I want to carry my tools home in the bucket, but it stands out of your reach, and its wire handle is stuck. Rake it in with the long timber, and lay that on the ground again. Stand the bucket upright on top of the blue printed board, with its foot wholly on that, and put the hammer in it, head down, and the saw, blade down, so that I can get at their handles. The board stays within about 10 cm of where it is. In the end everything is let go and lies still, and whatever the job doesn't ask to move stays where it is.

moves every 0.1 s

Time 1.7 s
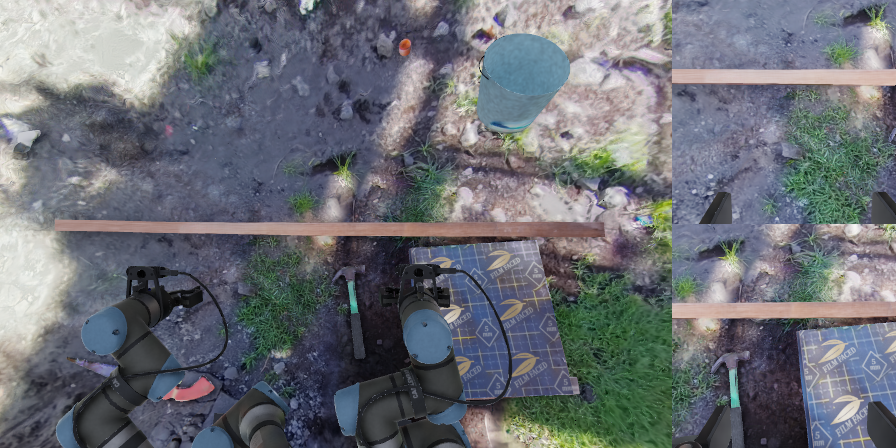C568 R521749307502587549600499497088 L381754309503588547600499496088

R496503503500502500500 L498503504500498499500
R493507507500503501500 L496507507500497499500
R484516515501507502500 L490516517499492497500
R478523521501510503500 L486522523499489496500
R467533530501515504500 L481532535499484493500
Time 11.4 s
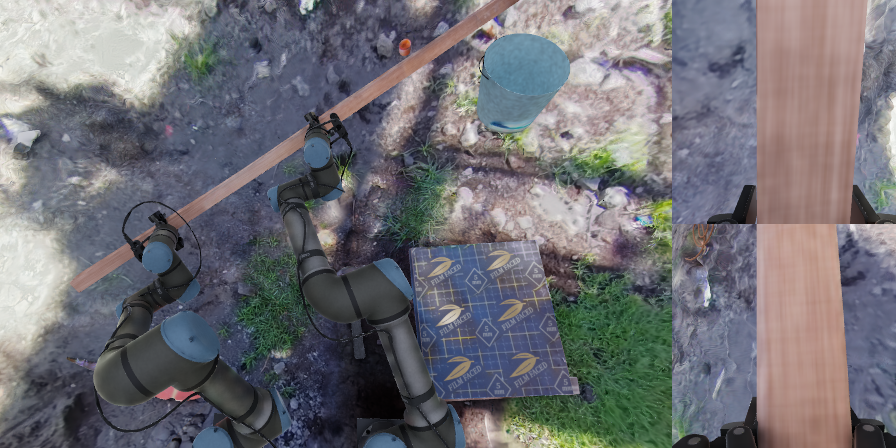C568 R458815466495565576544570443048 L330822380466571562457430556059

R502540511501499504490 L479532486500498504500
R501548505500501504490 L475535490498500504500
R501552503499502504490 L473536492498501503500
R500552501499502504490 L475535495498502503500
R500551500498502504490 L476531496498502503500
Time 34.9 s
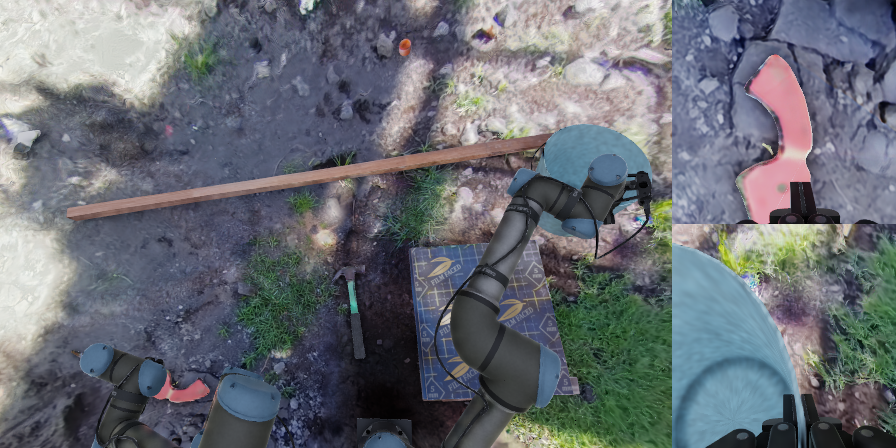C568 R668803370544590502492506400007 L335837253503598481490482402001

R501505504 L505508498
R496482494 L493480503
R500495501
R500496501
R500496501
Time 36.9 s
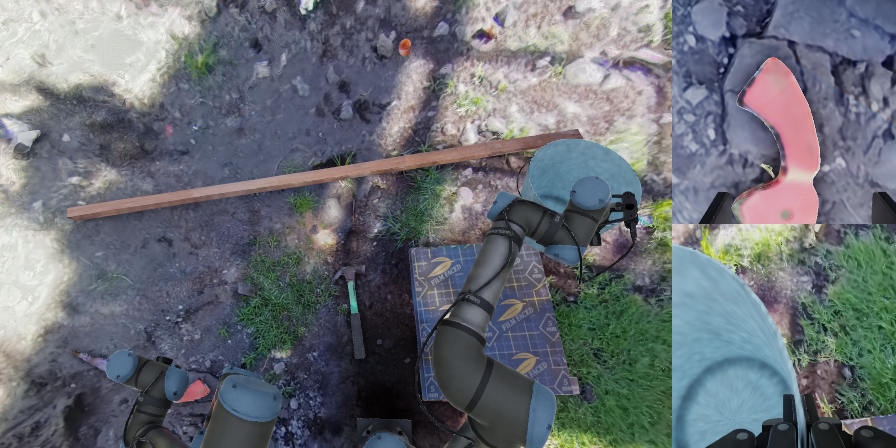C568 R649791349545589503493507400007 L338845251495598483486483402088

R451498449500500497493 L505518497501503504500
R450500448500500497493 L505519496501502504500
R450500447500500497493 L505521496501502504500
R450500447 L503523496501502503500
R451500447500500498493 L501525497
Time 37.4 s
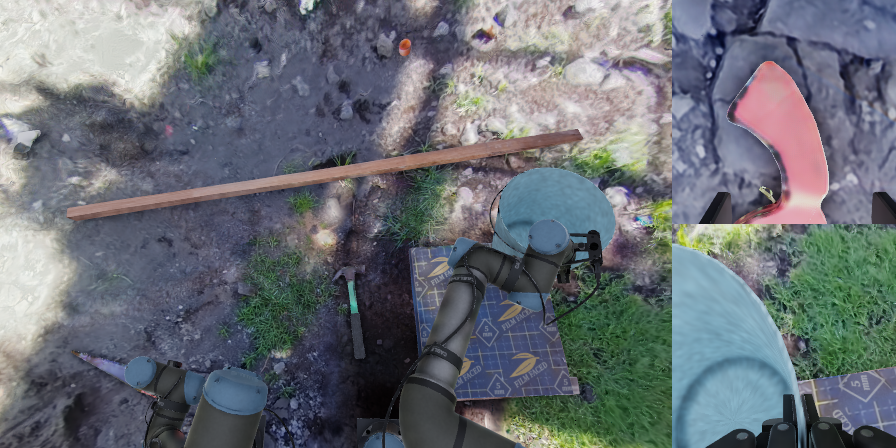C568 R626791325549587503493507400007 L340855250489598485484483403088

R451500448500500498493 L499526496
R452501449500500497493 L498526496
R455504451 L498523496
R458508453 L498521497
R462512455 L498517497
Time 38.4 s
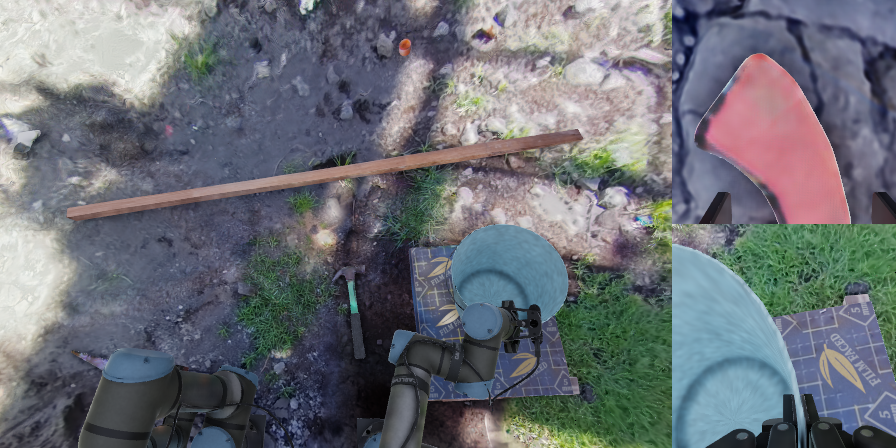C568 R593800286551586504494508400007 L338870247489598485483483403088

R494517476 L500502499
R498516480
R501512486
R501510488
R501507493
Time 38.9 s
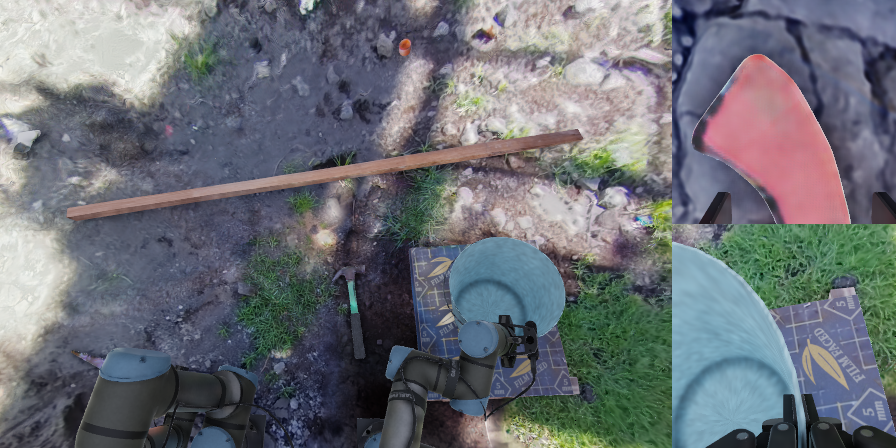C568 R592805279552585504494509401007 L338870247489598485483483403088

R501506495
R500504497499501500540
R500503497499500500540
R500503498499500500540
R500503498499500500530
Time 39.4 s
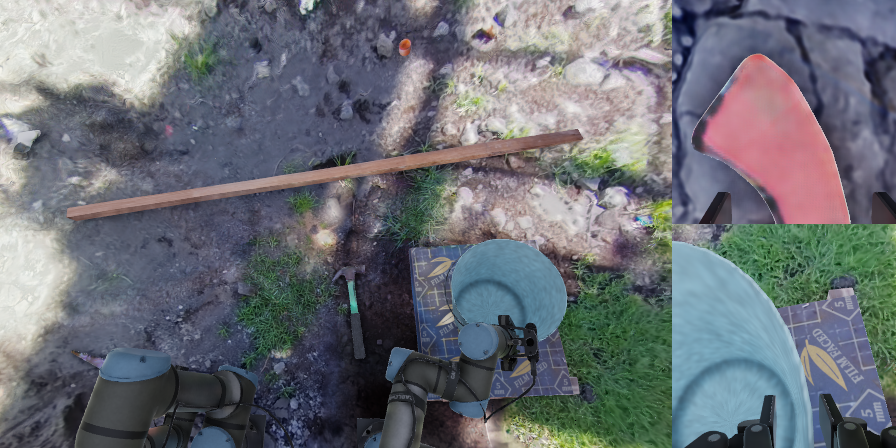C568 R592805278552585505494509401038 L338870247489598485483483403088

R500503498499500501518
R500503498499500501506
hold
hold
hold
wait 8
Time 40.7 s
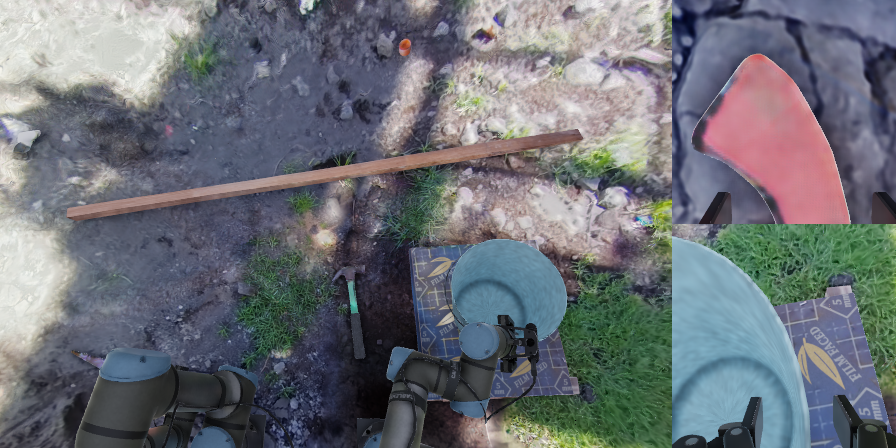C568 R592806278551586504494508400050 L338870247489598485483483403088

R498495500 L500500500500500501460
R497491500 L500500500500500501460
R493481500 L500500500500500501460
R490474499 L500500500500500500460
R480467500501502500500 L500500500500500500460
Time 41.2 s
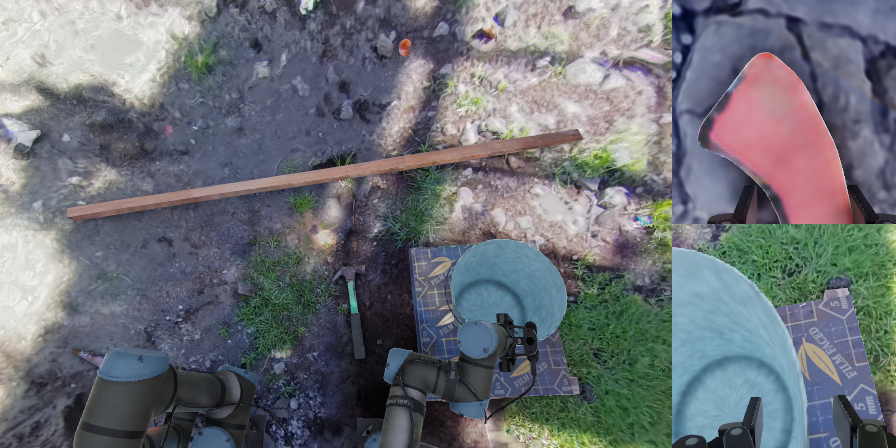C568 R589799278551586504494508401050 L338870247488598485484483403059

R473466501502505501500 L500500500500500500460
R460473505504509504538 L500500500500500500460
R452481507505513506538
R438494510507518509536
R432502512508521509524
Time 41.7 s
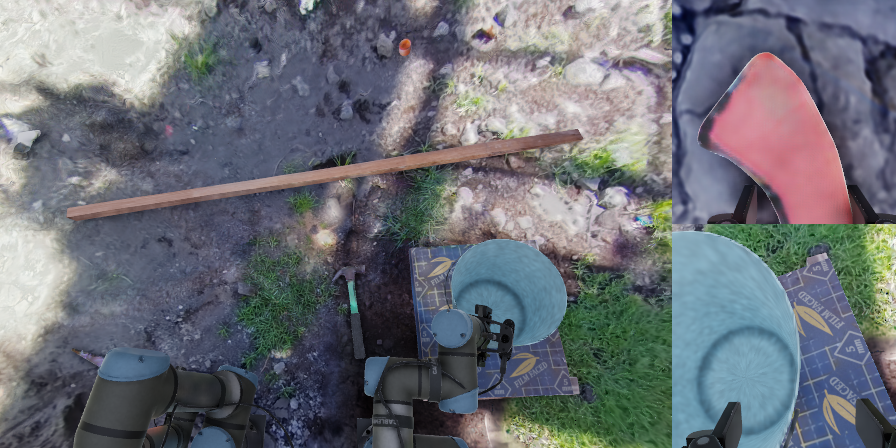C568 R568790281544590501474514404082 L338870247488598485484483403059

R428512513509523511512
R429517513510524511500
R432526511510524511500
R435533509510524511500
R440543507509524511500
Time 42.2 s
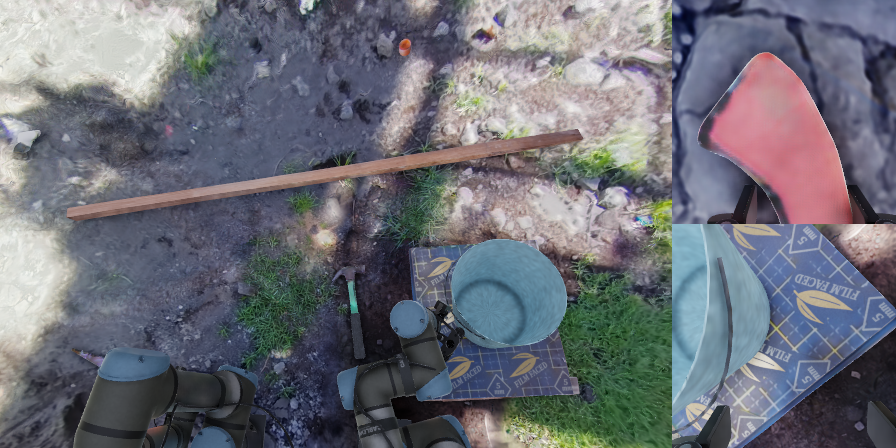C568 R539799286530595502441520422088 L338870247488598485484483403059

R442549506509525511500
R445554504509524511500
R445555504510524511500
R446555504510524511500
R446556505509524511500
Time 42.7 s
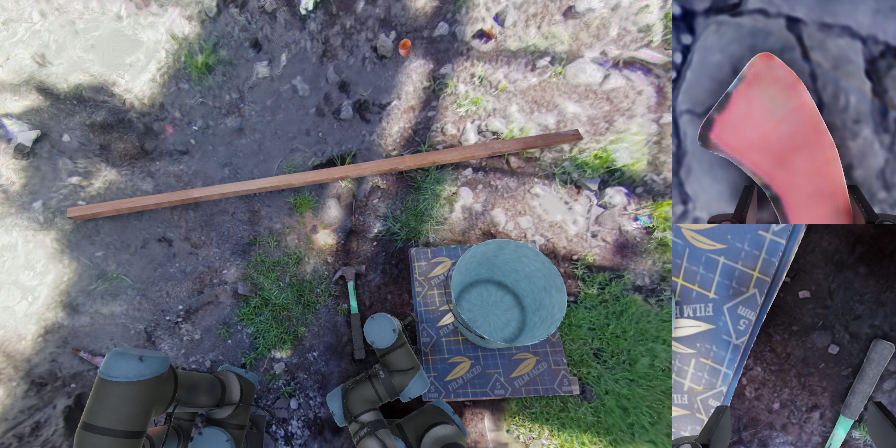C568 R511825290512599510411516457088 L338870247488598485484483403059

R448556504508523511500
R449556503508523510500
R456555501507519508500
R461555501506516506500
R472554499504510504500
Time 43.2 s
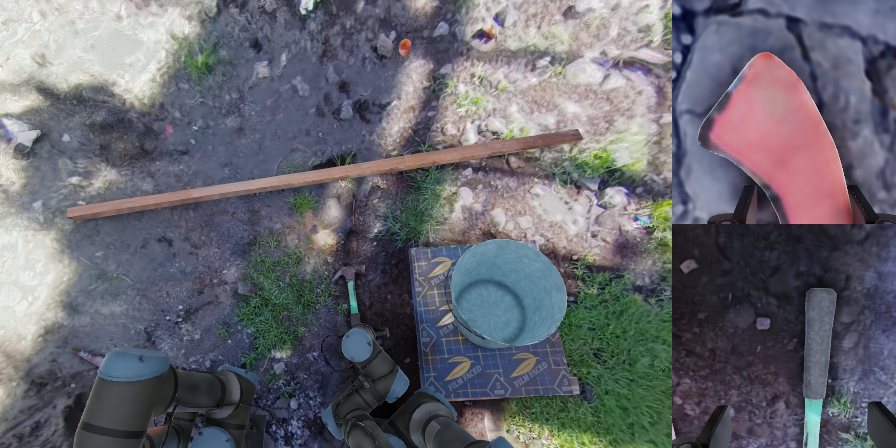C568 R489850292503598520401505488088 L338870247488598485484483403059

R477553498502507503500
R486545497
R490539496
R495526497
R498518497
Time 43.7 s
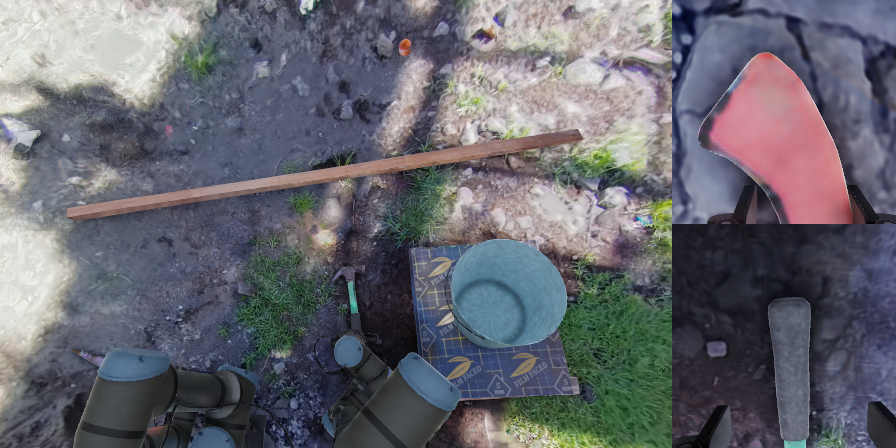C568 R483867291502598521400503492088 L338870247488598485484483403059

R499507499
R500503499
R501500499
hold
L501498501
L501496501500500499490
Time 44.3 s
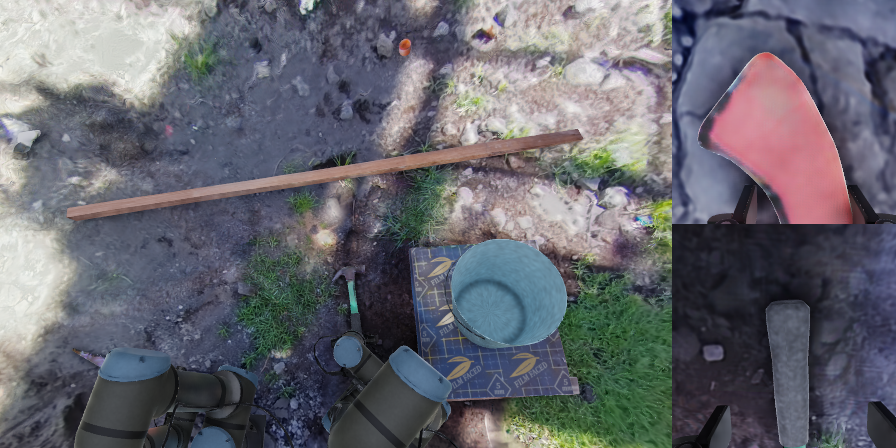C568 R483869291502598520400503492088 L339870247489598485483483403059

L501490502499499497490
L499485503499499496490
L499474505499499493490
L500468506499499492490
L498458508499498489490
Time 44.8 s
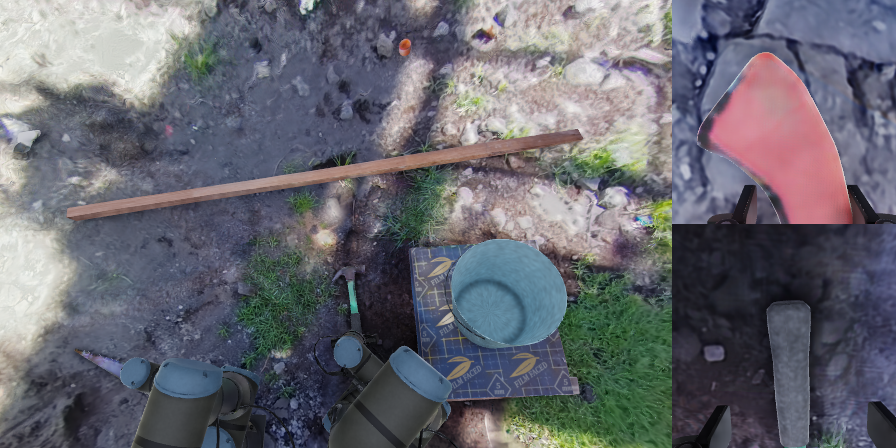C568 R483869290502598520400504492088 L340860249500599483483483403059

L498455509498498488490
L494447510498497486490
L493444511497497485490
L488439512498497484490
L486438513497497483490
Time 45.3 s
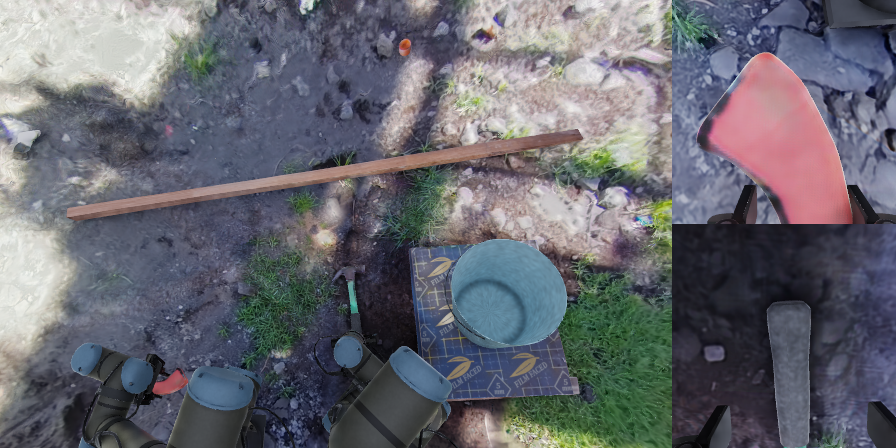C568 R483869290502598520400504492088 L337835254524595479483483403059

L482437514497497483490
L478436515497497482490
R500503500501499499476 L474437516498497482490
R501505500501499499476 L471438516497496481490
R502511500501499499478 L466440516497496481490
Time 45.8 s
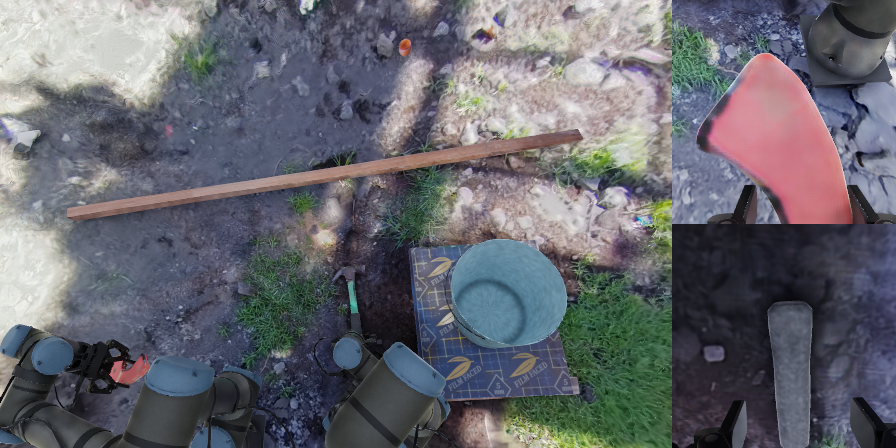C568 R483870290503598521400504492067 L326806261552582477483483403059

R502515499501499500494 L462441516497496481490
R503521499502499499500 L458445516497497482490
R503523499 L457447516497497482490
R503522499502499499500 L456450516497497482490
R502520499 L456451516497496481490
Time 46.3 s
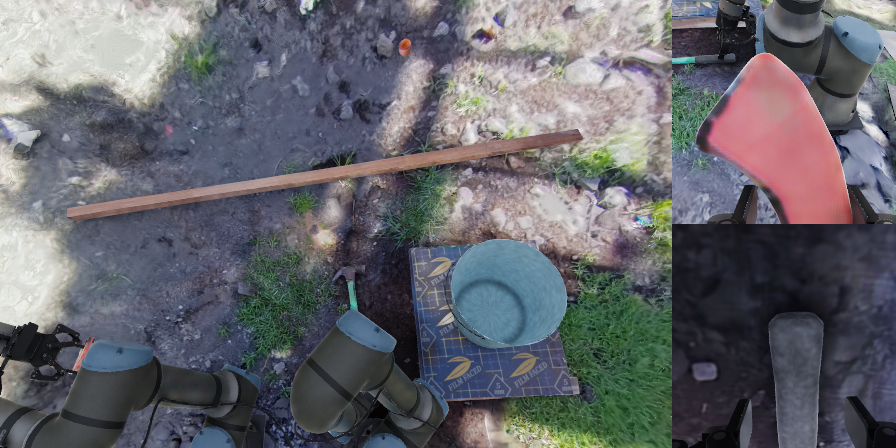C568 R484879290503597524401505490064 L308780268575562476483483403059

R501516500 L466454517497497483490
R500514501 L477455518498497484490
R499511502 L497457520498498487490
R500510502 L509459520498498489490
R500507501 L519466518498499492490
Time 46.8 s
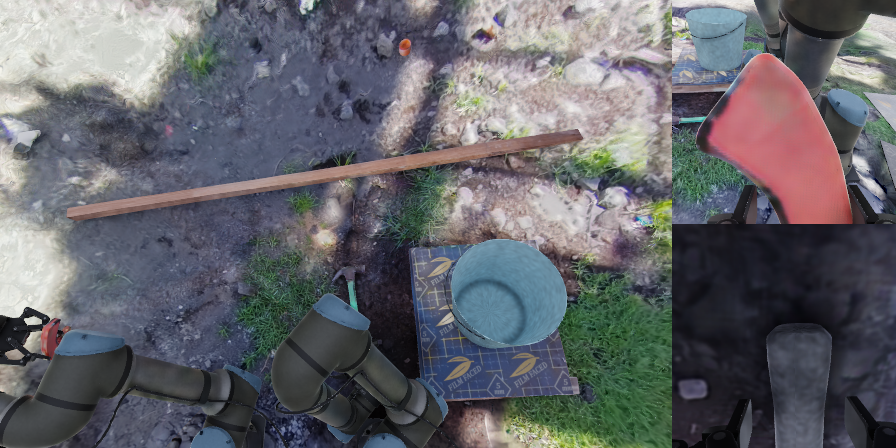C568 R484884290503597524401506490064 L302760275587543477483483403059

R500505501 L520471515499499493490
R499502500 L515481511499499496490
L510487508500499497490
L503496504
L501499502
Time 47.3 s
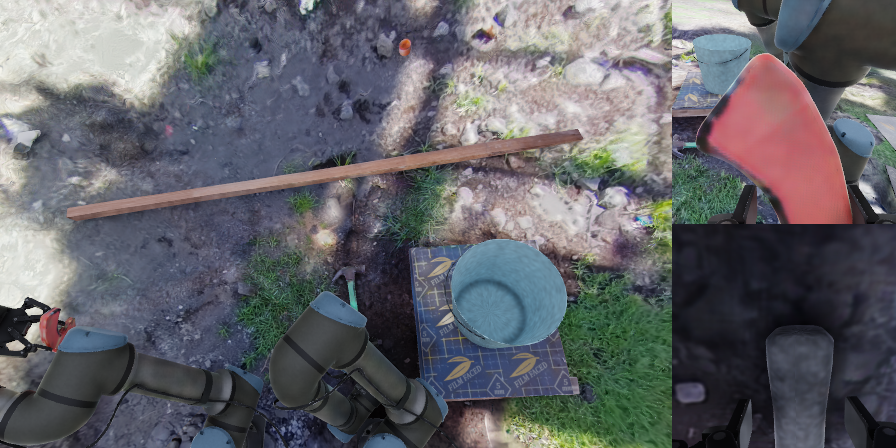C568 R485885290503597524401506490064 L309751280591537478483483403059

L499502501
L499502501
hold
hold
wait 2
R500500500500500500460
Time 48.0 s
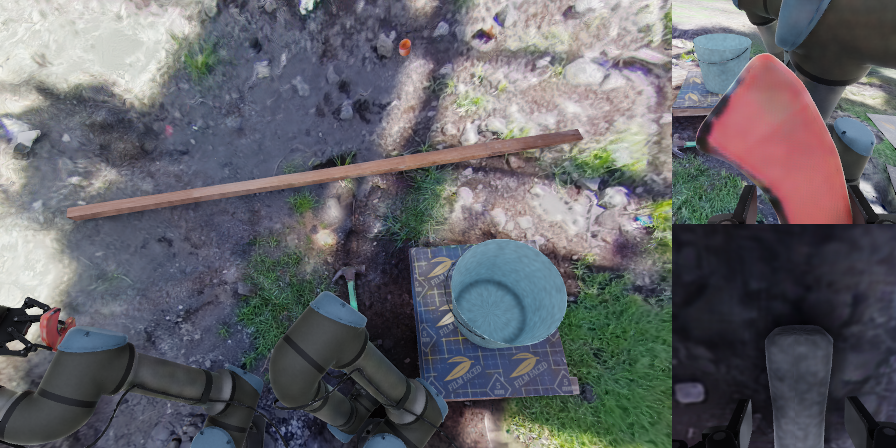C568 R484885290503597524401506490063 L309751280590537478483484403059

R500500500500500500460
R500500500500500500460
R500500500500500500460
R500500500500500500465
R500500500500500500465
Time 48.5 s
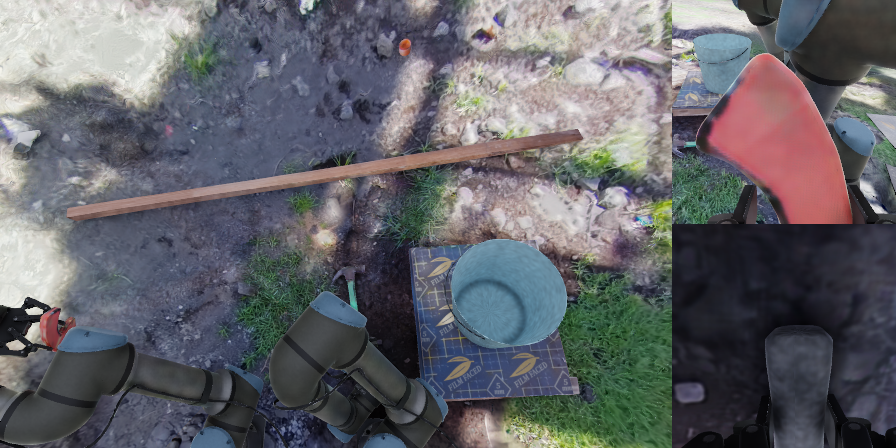C568 R484885290503597524401506490036 L309751280590537478483484403059

R500500500500500500464
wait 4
R500495501498500499490
R500490501496500499490
R500477503490500499490
R499469505486500499490
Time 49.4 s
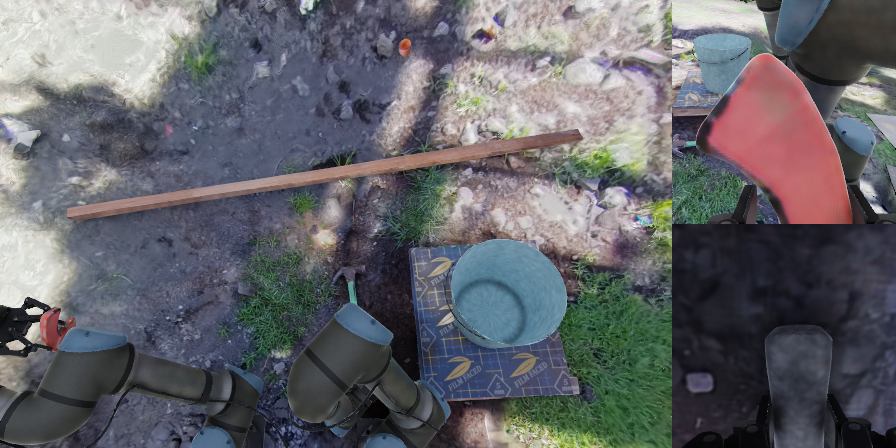C568 R485880291505599516401506490036 L309751280590537478483484403059

R498456510482500499490
R499468507487500499490
R499462510484500499490
R499457514480500498490
R497440523474500498490
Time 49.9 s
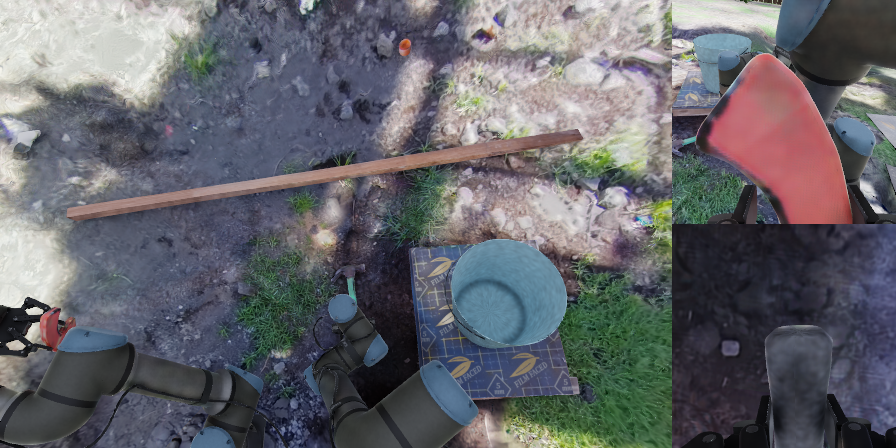C568 R484861296507599487401506488036 L309751280590537478483484403059

R497443527473500497490
R497446530473500497490
R497451536473500497490
R497453539473500497490
R496457544473500497490
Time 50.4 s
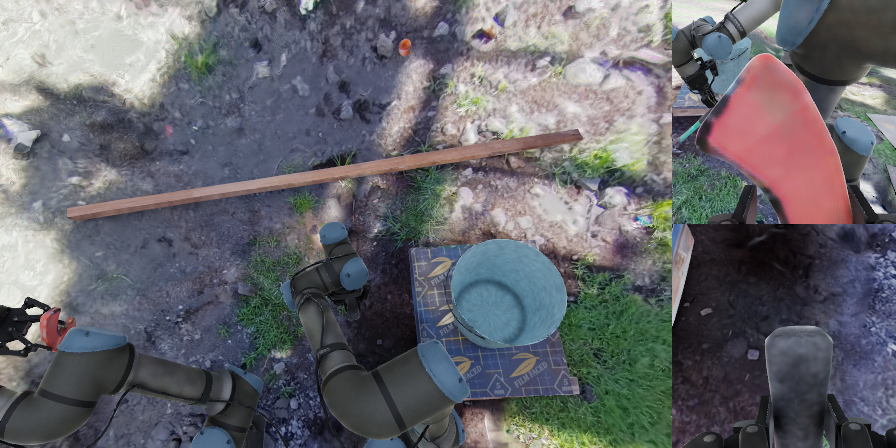C568 R482837312511584446401504486036 L309751280590537478483484403059

R496460546473500497490
R495466550473500497490 L503499502
R495469552473500497490 L506499505
R496468544475500498490 L514498511
R498464536478500498490 L520497515
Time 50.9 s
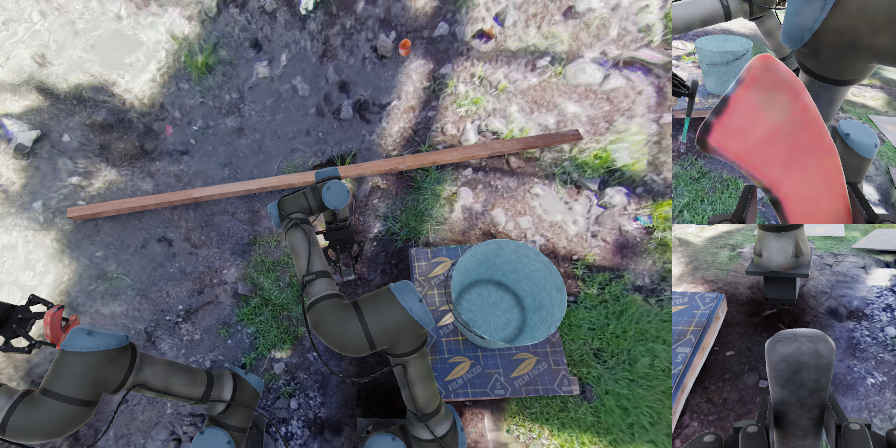C568 R480821334514554417401502484036 L312752283591536478483484403059

R502455518482498498490 L529495522500499500490
R506449507486496499490 L534495526
R513439487491492499490 L538494530500499499490
R517434478494490500490 L539495531
R522429469497487500490 L540495530499499499490
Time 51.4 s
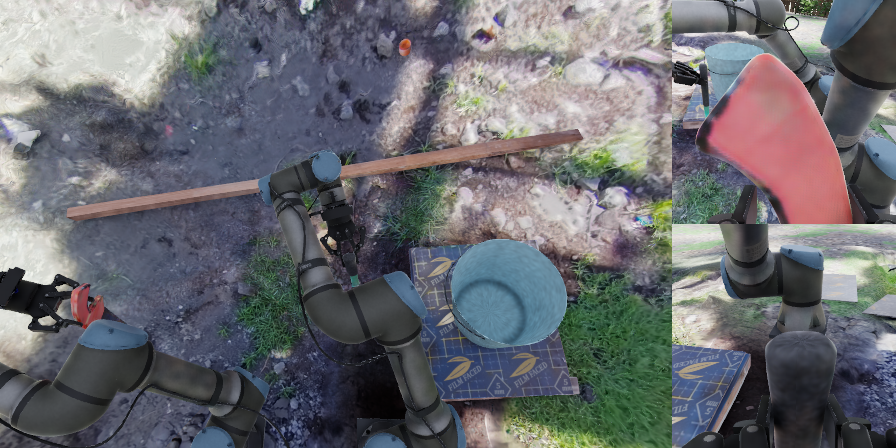C568 R485796332524538411403500474036 L327750295591535479484484403059

R524429469499486500490 L541494528
R526430467500485500490 L543493523500499499490
R527431467500485500490 L544492520
R530431469500484500490 L546492516500499499490
R532431471500484500490 L547491514
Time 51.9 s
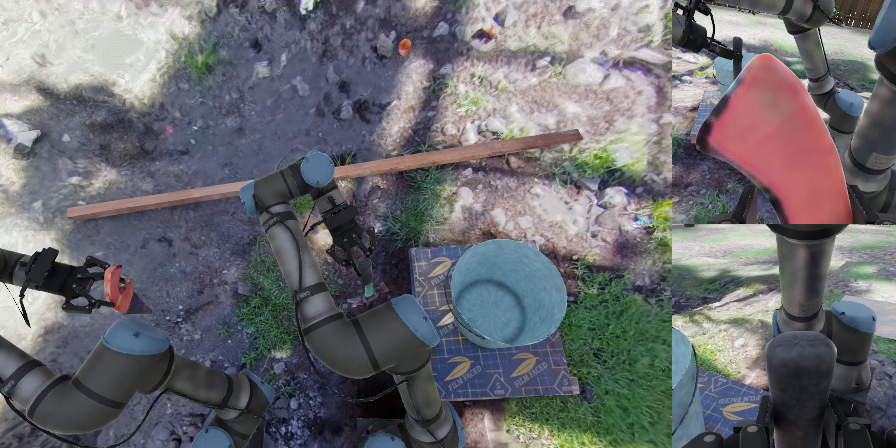C568 R497764318544538419412500452036 L347747305592533480485483403059

R536432476500484500490 L548491511500499499490
R539433478500484500490 L549491510
R543435484500484500490 L549491510500499499490
R546435487500484500490 L549491511
R551443491500485500490 L548491511500499499490
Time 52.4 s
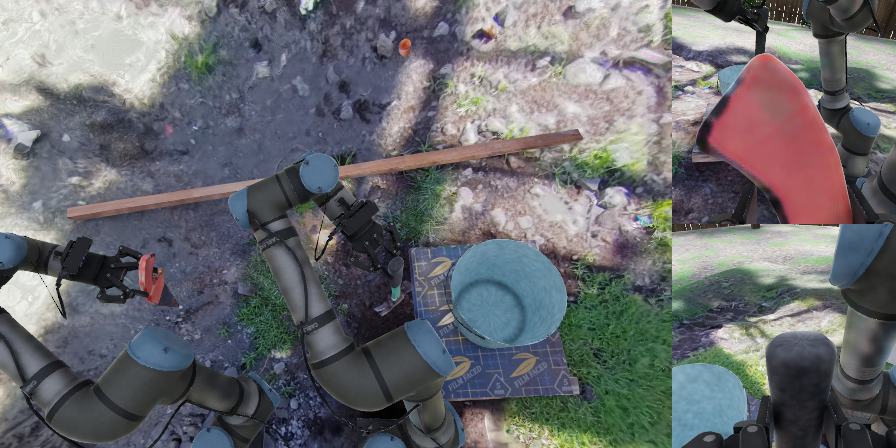C568 R515735310563538433427500431036 L369744311593531481486483402059

R556450493500485500490 L548491511
R563465496500487500490 L548491510500499498490
R568474498500488500490 L547492510
R574488500500490500490 L540493508
R577496502500491500490 L533494507
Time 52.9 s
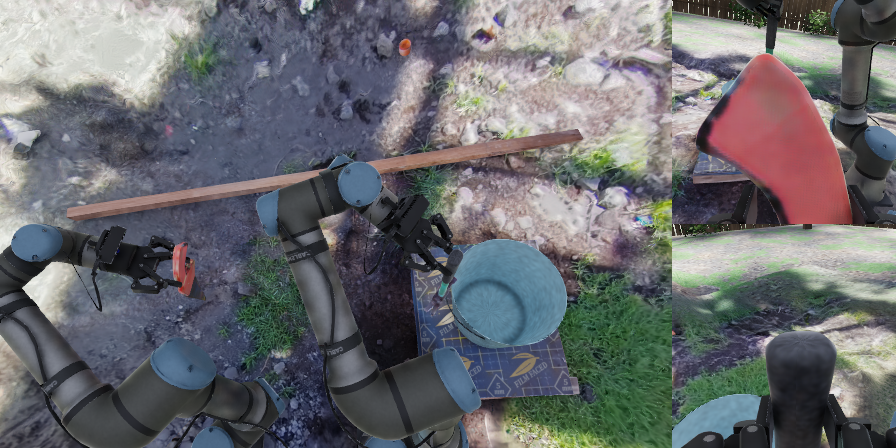C568 R542722309574538445441500419036 L388741315594529482486483402059

R580501504500492500490 L522495504
R580501504500492500490 L516496503
R578501504500492500490 L507498500
R576502503500492500490 L503499500
R565501503500493500490
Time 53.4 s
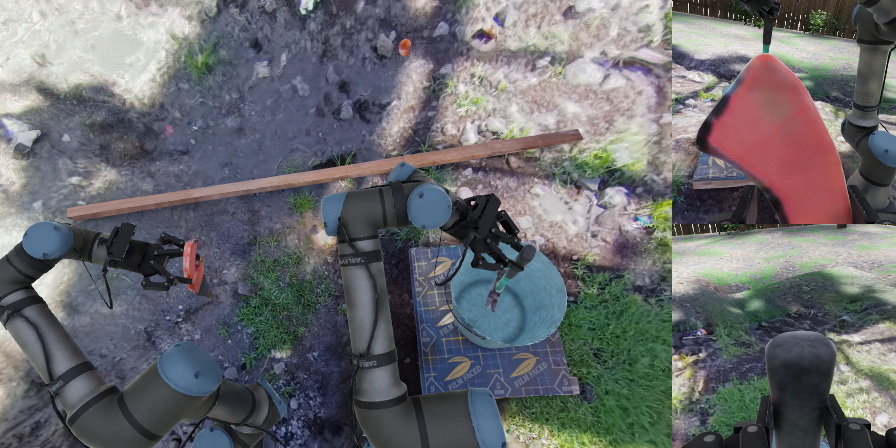C568 R581723312581538456452500412036 L395740316594529482486483402059

R555501502500494500490
R537500501500496499490
R526500500
R511499500
R505499500
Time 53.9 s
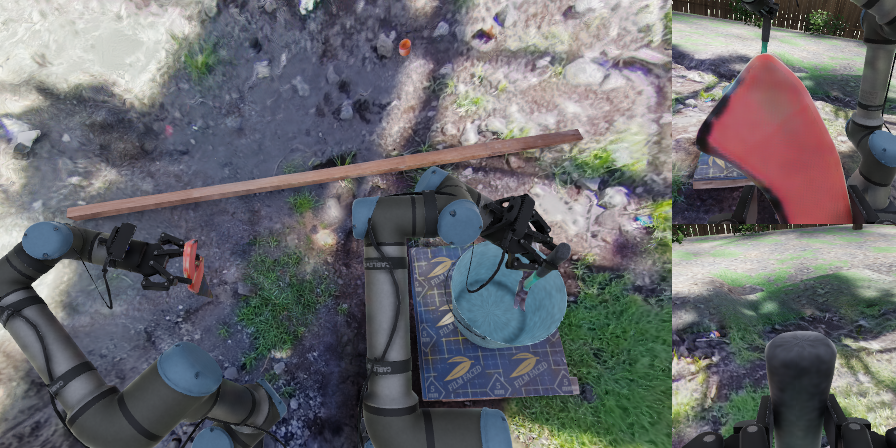C568 R595724312583538460456500410036 L395740316594529482487483402059

hold
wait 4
R501506499
R502512498500499501490
R505526495
R507535493501500502490
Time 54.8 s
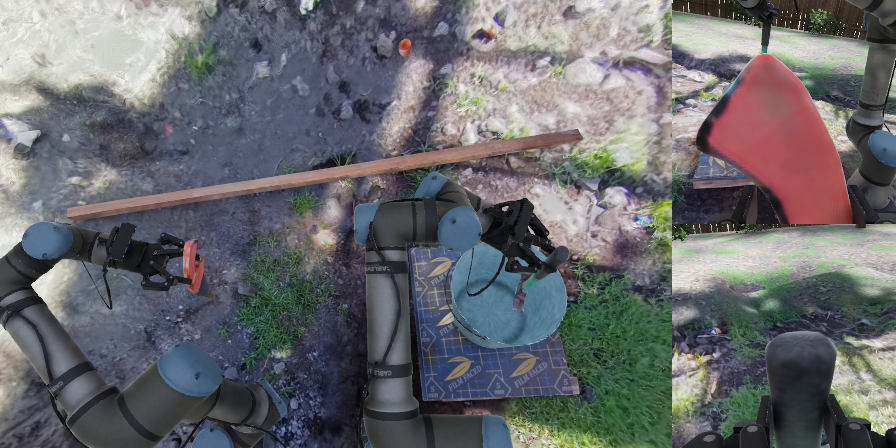C568 R596730311583539460457500410036 L395740316594529482487483402059

R511553490501500502490
R512562490502500503490
R514570487502500504490
R515569488502500504490
R516568486502500505490
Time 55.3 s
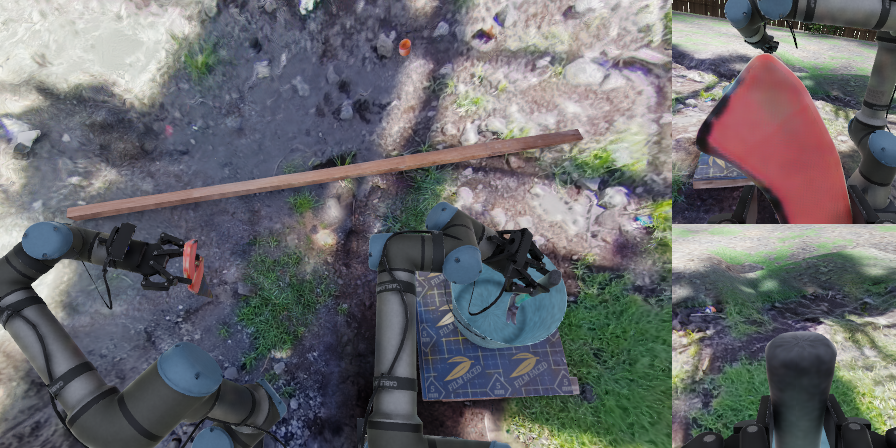C568 R602759307581544462457499409036 L395740316594529482487483402059

R517566487503500505490
R517560487503501506490
R518556487503501507490
R516547489503500506490
R514542490503500506490
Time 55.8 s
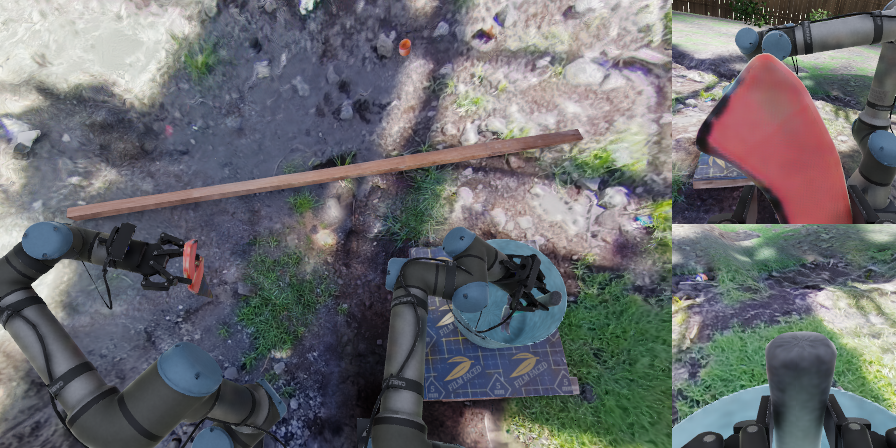C568 R609783302577552463457500410036 L395740316594529482487483402059

R510531493502500504490
R508525494501500504490
R505516497
R503512497
R502507498
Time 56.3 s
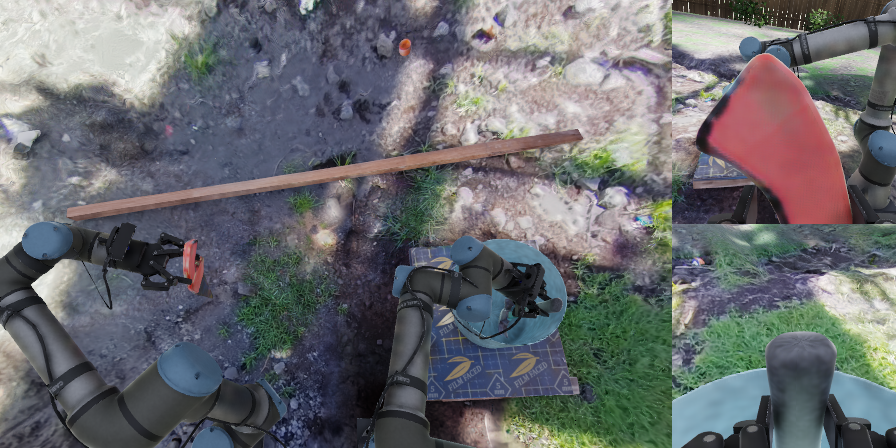C568 R613793299575557465457499410036 L395740316594529482487483402059

R501505498501500501490
R501503500501500501527
R500502500501501501527
R500500500500501500527
R500500499500500500518
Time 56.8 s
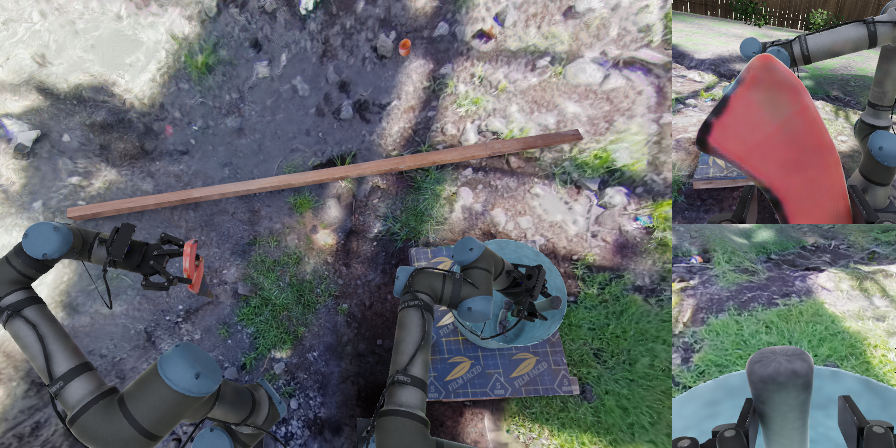C568 R613795299574557465457500410059 L395740316594529482487483402059

R500501500500500500506
hold
hold
hold
hold
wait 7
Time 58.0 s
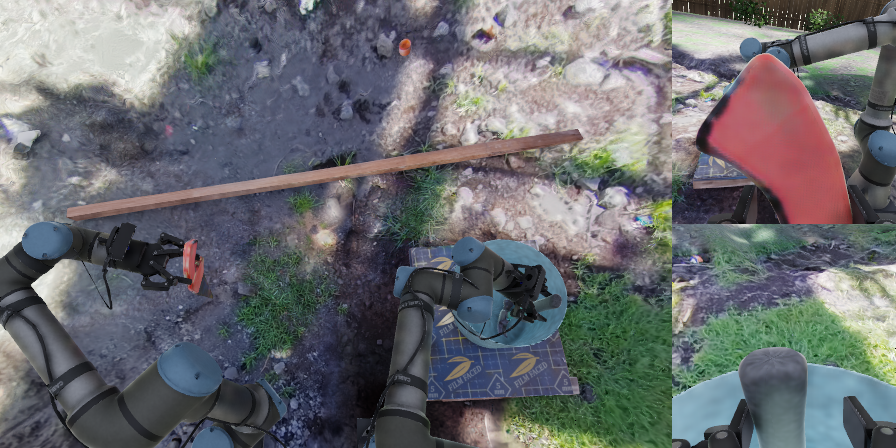C568 R613795299574557465457500410062 L395740316594529482487483402059

R499497500500500500526 L506497500500499499490
R498495500500500500526 L511495501
R495489502500500500524 L525490502500497500490
R493484503500500500512 L534486503500496501490
R492475504 L550479504500494501490
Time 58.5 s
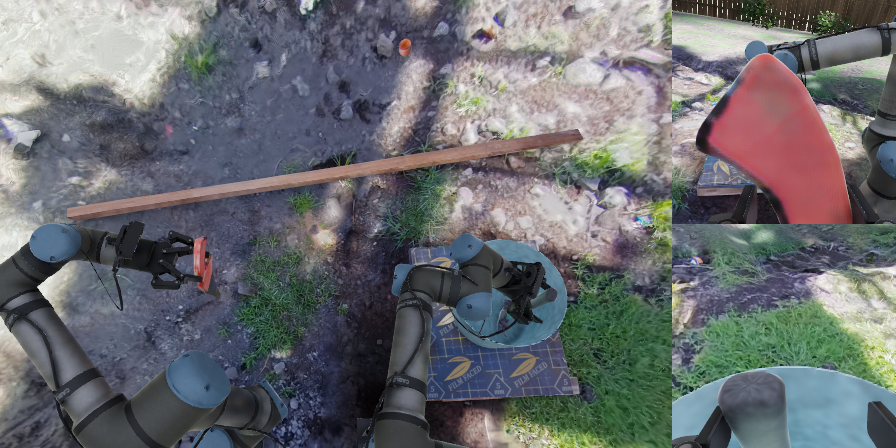C568 R612792300574557464457499410088 L402736317594530485490484402059

R492470504 L558476506500494501490
R494461503 L567473506499493501490
R496457502 L567472507500493502490
R507454496 L568472506500492502490
R515455493 L568472507500493502490
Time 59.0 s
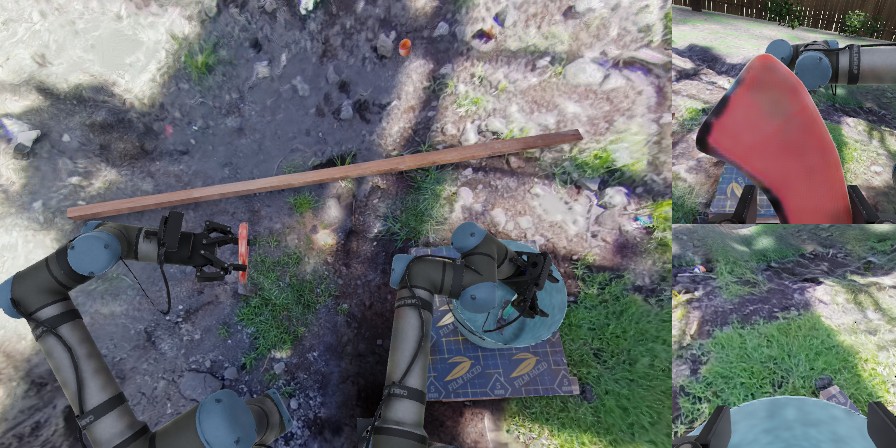C568 R611773300574557464457499410088 L434723319595532497502483401059

R531462485 L569472506499492501490
R539468481 L568471506500493501490
R553479473 L568471504500493500490
R560485471 L568471503500494500490
R566491468 L568472499500495499490
